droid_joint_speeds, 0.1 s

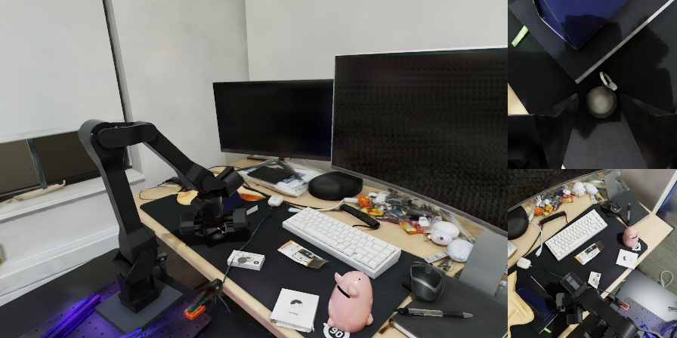R joints -10 84 34 -19 -22 -45, 281 16 21, 38 31 -87, 63 -78 0, 51. Camera -295 -565 508, 75 56 -33, 58 -81 -5

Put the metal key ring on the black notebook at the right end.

[0.01, 0.01, 0.01, -0.01, 0.00, -0.01, 0.46]
